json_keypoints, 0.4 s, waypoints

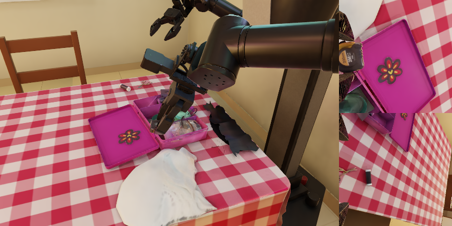R 264 -452 202, 76 28 -58, 35 -94 0, 92. L 461 69 114, 33 -39 -86, -50 -85 20, 50. Camera 675 650 546, -33 -78 -53, -92 40 0
{"right": {"points": [172.9, -486.4, 271.9, 244.5, -399.6, 201.9, 283.7, -504.9, 201.7]}, "left": {"points": [421.7, 116.2, 217.0, 444.1, 39.4, 121.0, 478.9, 98.5, 107.3]}}

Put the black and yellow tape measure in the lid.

{"left": {"points": [503.0, 92.3, 174.5, 521.0, 13.0, 82.0, 558.8, 52.0, 72.4]}}
